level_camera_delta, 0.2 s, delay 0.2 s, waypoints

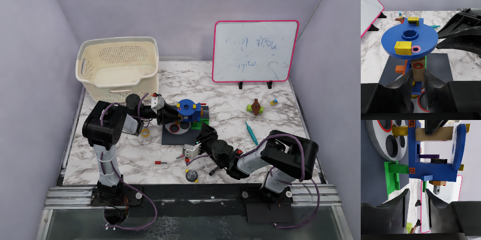R 102 838 435, -53 23 81, -3 -97 26, 29. L -4 821 487, 100 0 4, 4 -1 -100, 20. Camera 940, 1 87 49, 100 -1 0

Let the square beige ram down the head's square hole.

R500501500500500500501 L514497512501506501480
